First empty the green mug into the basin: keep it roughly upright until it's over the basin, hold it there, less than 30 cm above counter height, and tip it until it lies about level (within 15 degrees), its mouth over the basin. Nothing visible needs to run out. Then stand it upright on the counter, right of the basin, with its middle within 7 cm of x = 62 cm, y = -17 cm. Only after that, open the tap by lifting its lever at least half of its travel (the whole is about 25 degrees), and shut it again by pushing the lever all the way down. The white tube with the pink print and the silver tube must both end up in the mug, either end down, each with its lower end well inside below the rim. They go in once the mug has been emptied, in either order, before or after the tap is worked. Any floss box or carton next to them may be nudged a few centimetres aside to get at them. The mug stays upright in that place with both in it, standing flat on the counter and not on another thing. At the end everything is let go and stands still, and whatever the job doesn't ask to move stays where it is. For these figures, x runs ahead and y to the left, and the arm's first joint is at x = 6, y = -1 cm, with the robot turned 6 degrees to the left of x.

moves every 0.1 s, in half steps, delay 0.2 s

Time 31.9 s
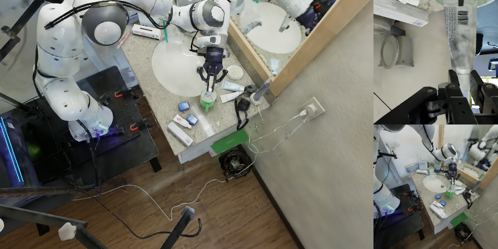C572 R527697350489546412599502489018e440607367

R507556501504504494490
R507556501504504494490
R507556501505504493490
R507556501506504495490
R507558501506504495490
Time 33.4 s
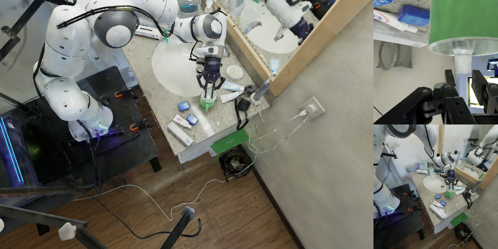C572 R527711350490545411599502490030e445613370

R506488521505504497500
R504466527506500499500
R500452531508496503500
R490456512519490511500
R479462490529482517500
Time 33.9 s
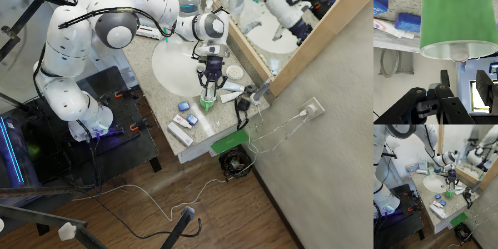C572 R529711352490548413599499488035e445613369

R472472471537476522500
R465480457545472523500
R458484452547470523500
R452484452547468523500
R447486457546468522500
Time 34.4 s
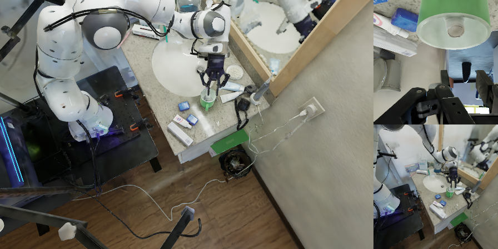C572 R531708350494562422600508499035e440605362

R446488460546466522500
R446490464546466522500
R448490463546466522500
R449492465546466522500
R452492466546466520500
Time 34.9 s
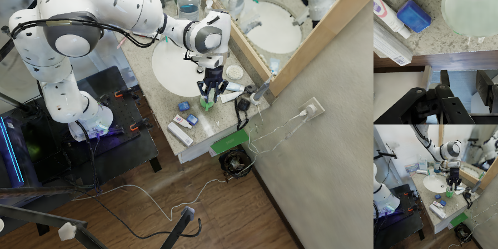C572 R528707342497581442597517519035e431593349

R452496466546466520472
R454500465545464518472
R455508464545464518475
R456514461543466519485
R458524460543466519495
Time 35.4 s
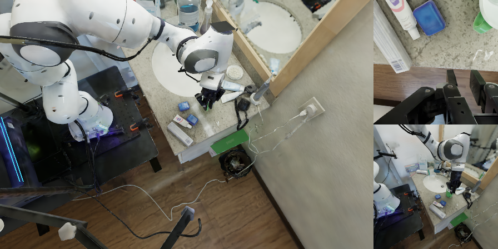C572 R525706334495594467589520541016e424588339

R460530460542466517500
R462538459544466516500
R463544458544466516500
R467550461542468517500
R470550466535470516500
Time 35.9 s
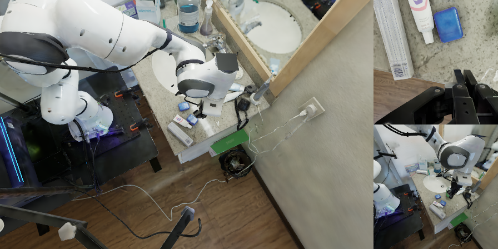C572 R520710326488599493578514561006e423587334

R476544474530474516500
R483528488521480514500
R486520494517484512500
R487516497517484512500
R485514496517486512500
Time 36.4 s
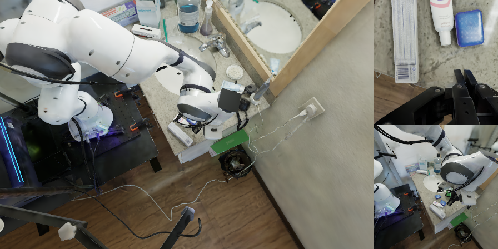C572 R516718318481598510568506573006e428590330

R486514494516486510500
R486514494514488511500
R486514494514488511500
R485514496514488511500
R487510500512490510500
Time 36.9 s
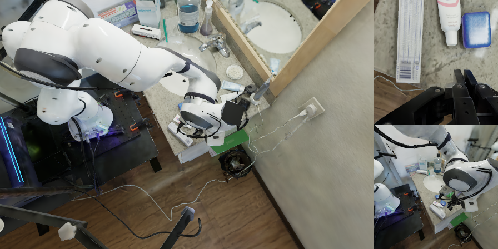C572 R515721316478596516564502577006e432592328

R488506504508492507500
R490500507505494506500
R490498512505494506500
R490496512505494506500
R490498512505494506500
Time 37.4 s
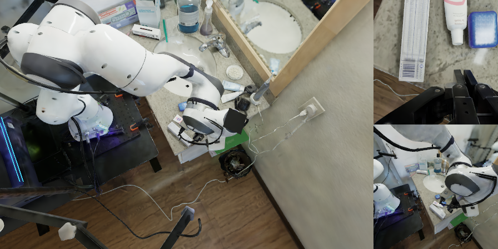C572 R515723314475595519562500579006e434594327

R491498509504496504500
R494500505
hold
hold
hold
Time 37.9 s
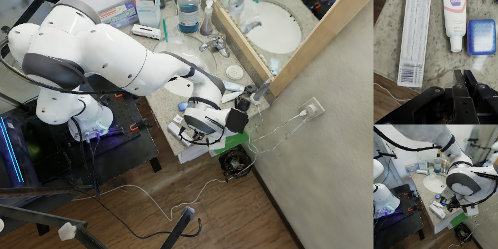C572 R514722316472594520560500580006e434594327

hold
hold
hold
R503514501499500498526
R504528503499502498526
R500540504499502498523
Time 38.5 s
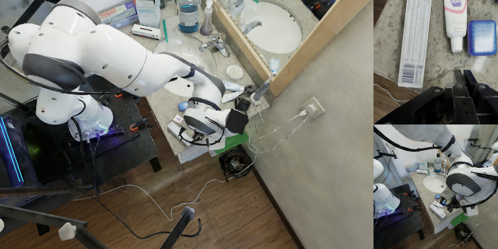C572 R514722316472594521560500580008e435594327

R500548504499502498513
R499550503
R497548504
R496544504
R494540505497500495500
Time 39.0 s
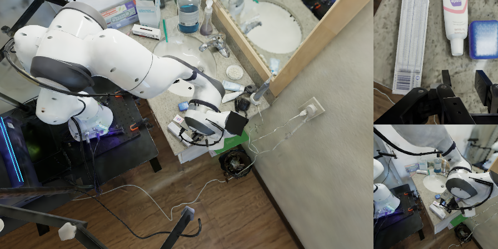C572 R513728317471593522560500580032e437596326

R491538504497500495500
R489536505497500495500
R487530506497500495500
R486524507497500495500
R480516510497502495500
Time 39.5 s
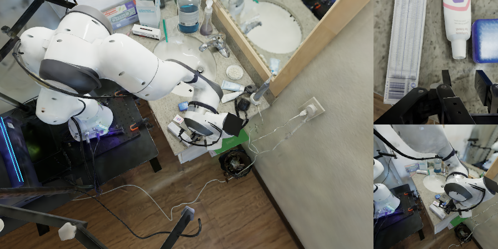C572 R512734318470593522560501580032e440598326

R476510514496502493500
R472506516496502493500
R468500520496500493500
R468494520496500493500
R468490520496502493500
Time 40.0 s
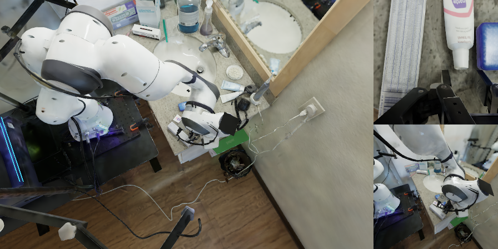C572 R509738320470593522560500580032e440598327

R473488513496502493500
R479490508496502493500
R487492504495502494468
R488494504495502494468
R491494504495502494471
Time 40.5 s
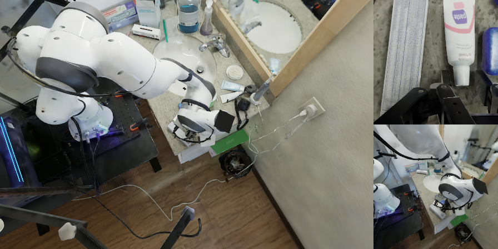C572 R506738323470593522560500580031e438596327

R491494504495502494481
R491494504496502496483
R490496503496502497483
R493478499497502499483
R497460495
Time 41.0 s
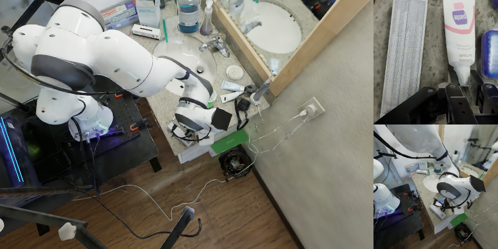C572 R505737323472594521560499580017e436595328

R501432493
R499412494
R496400497496502502490
R496394500492502502490
R502398508480508496490
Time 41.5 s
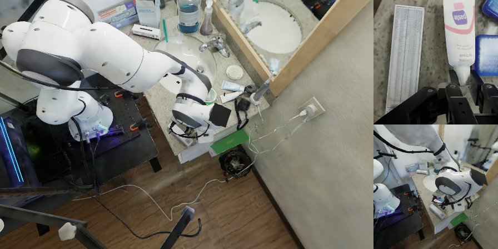C572 R506729324476595521561498579017e430591329

R506404517471512492490
R511412526462516487490
R517416530458518483490
R521422530455520477490
R526424530454522476490
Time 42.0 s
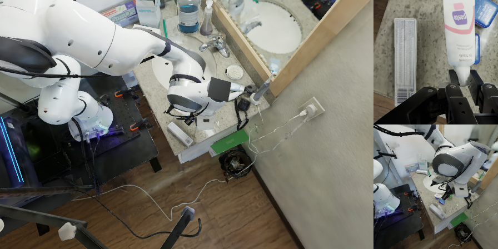C572 R509711328483598510567504574017e418585331

R528430529454522476490
R530434525454522476490
R532442524454522476490
R534448523454524476490
R535456521454524476490
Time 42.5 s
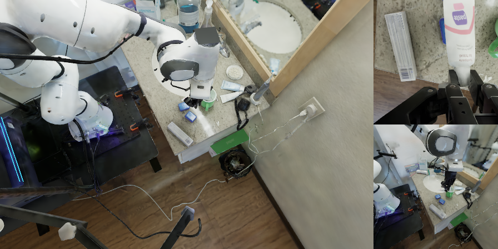C572 R513697335498599483577512562017e407582335

R534458519454524478490
R537462515452526479490
R542466517452526479490
R547476519452526479490
R553486521450526480490
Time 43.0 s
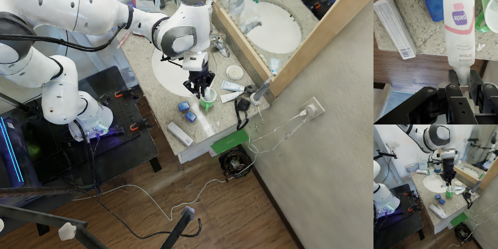C572 R517690342511590458587512547017e405581338

R555492522449528478490
R558496523449528478490
R558498523452526479490
R557498521457524481490
R553496516463522485490
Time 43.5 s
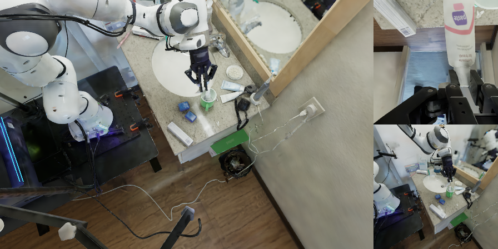C572 R520687347516573433595508531017e413584343

R546496508473516491490
R543494506476514492490
R538492506476514492490
R538490508473514491490
R538492513472514489490
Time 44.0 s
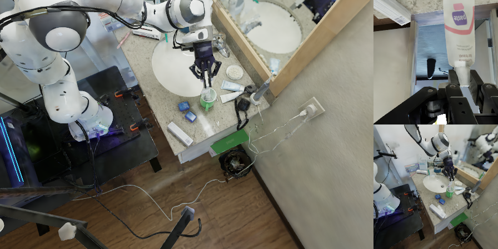C572 R524687351515560421598503521017e424589350

R535496512476512492490
R530498507482510495490
R527498500486508498490
R526496494488508499490
R523494493489506501490
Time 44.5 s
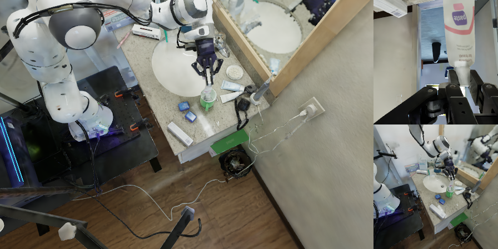C572 R526687353514551415599499516017e429593354

R521494494491506500490
R521496496494504501490
R517498498
R512496501
R506496499
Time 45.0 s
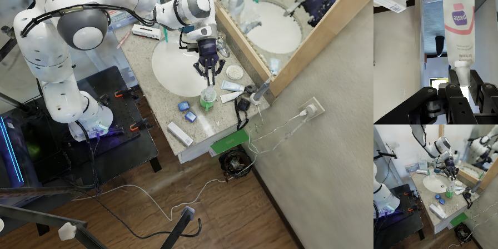C572 R528687353512548413599500514017e432595355

R502496499
R499496498
R496498497
R496498497
R496498497
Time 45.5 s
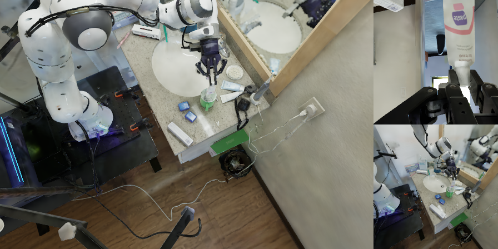C572 R530687353512547412599499513017e433596356

R496498497
R496498497
R496498497
R496498497
R497498499
hold
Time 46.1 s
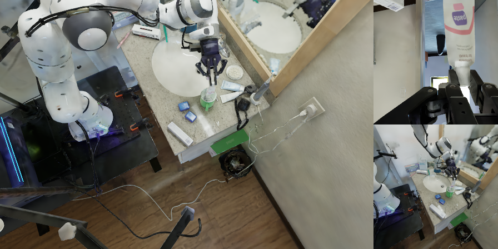C572 R530686353512547412599500513017e433596356

hold
R496500500
R496502500
R498502501
R498504501
hold
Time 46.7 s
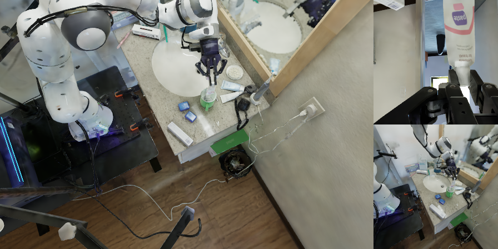C572 R529686352512547412599500513017e433596356

R501504502
R502502504
R502502504
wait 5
R502514499
R501528497
R503542496
R503552496
R505554497
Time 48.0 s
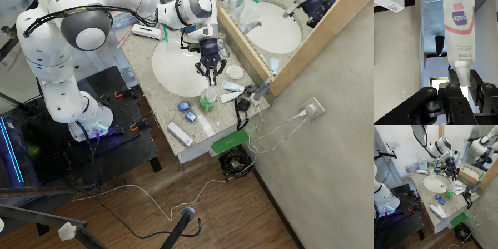C572 R529687352512548413599501514017e433596356

R506552499
R509548500
R509544500
R511542499
R511542499
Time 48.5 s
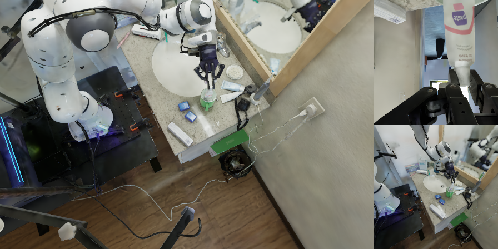C572 R528695352512549413599501514017e435598356

R512542496
R512542496
R512542496
R513542496
R513542496496500496490
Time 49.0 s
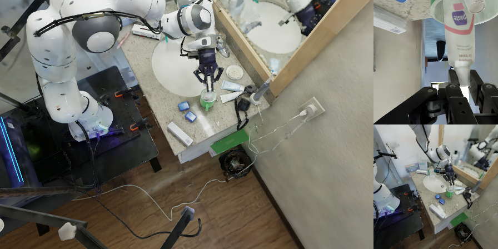C572 R528701352511549414599501514017e438600357

R513542496496500496490
R513542496496500496490
R513542496
R513540496
R513538496
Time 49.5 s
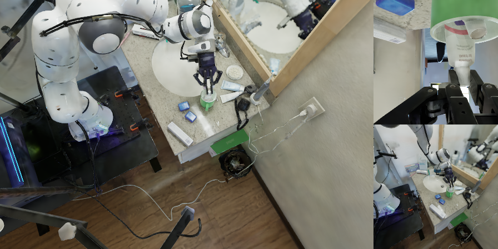C572 R528707352511549414599501514017e440602358

R514528497
R514520497
R515514499496500496517
R515510499496500496517
R515510499496500497517
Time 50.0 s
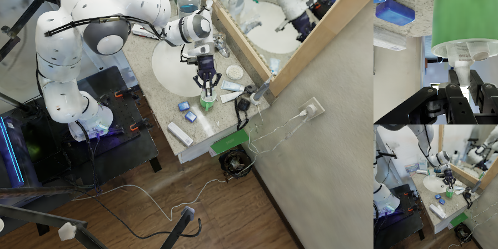C572 R528712352511549414599501514017e442604359

R515510499496500497509
R513494509
R509478518
R504460531
R499446538496496502500
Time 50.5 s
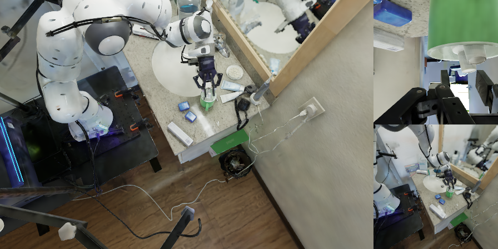C572 R529712352512548413599500514034e442604359

R491448549500484509500
R485452556501472515500
R484458562504462521500
R484466562507454523500
R482472558510450524516
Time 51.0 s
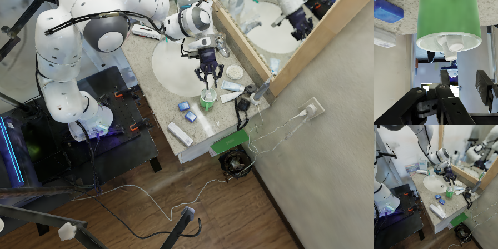C572 R531707361518550415598501522034e440603361

R480474554510448524516
R479474553508448525513
R479476553508446525500
R479476553508446525500
R478478551509446522500
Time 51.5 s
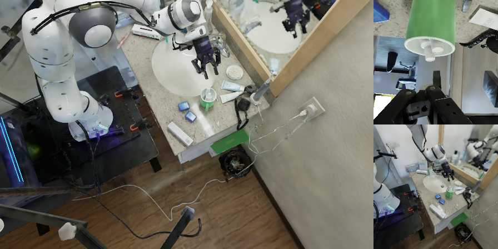C572 R531705374535559427586511550050e433597359

R479478548509448522500
R479478548507448523500
R480478550507448523500
R480478550507448523500
R479480553507448523500
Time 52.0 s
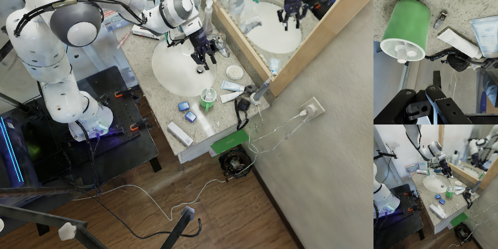C572 R531703387547569445564516575050e427592355

R478480551507448523500
R476484554509450522500
R474484555510450524500
R476486559510450524500
R477488561508450525500
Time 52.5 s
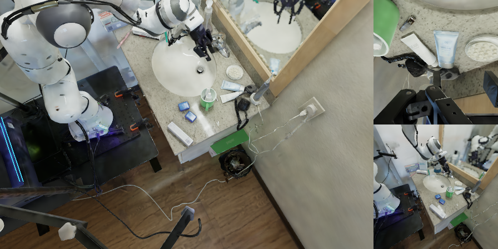C572 R531702400553578466534517592050e423589352

R477490563507450523500
R479490566509450522500
R481492570509450522500
R482494571509450522500
R486496572508452521500
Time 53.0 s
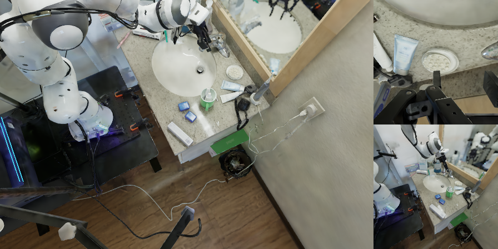C572 R529701413549587488502513599050e423589350

R493498566509456518500
R496500560508462516500
R501502542505474511500
R500504536505478511500
R499504534504482509500
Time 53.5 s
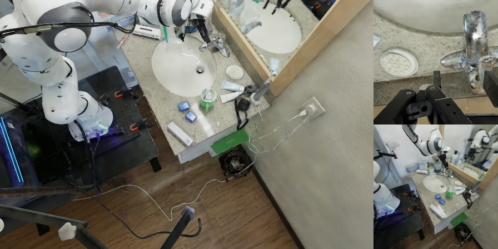C572 R527700424540591504475507597050e424589349

R499502534504482509500
R498500532504484509500
R497500530504484509500
R499500530504484509500
R498500528504484509500
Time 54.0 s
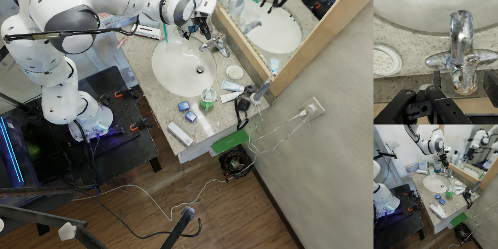C572 R527700429536593510465504594050e427591349

R498502523504488507500
R497502517501492506500
R496500511501494506500
R495500509501496506500
R496498506500496504500
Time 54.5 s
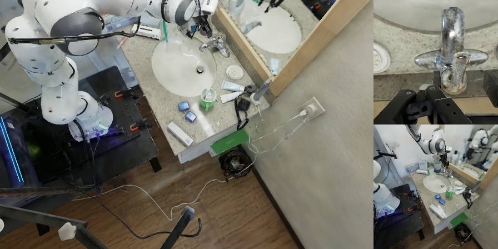C572 R527700432533593513460501592050e429592349

R496498504
R495500503
R496500500
hold
hold
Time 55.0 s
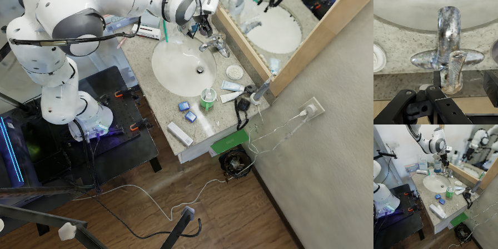C572 R527700433532594515458500591050e429592349

hold
hold
hold
R505516502
R509532505
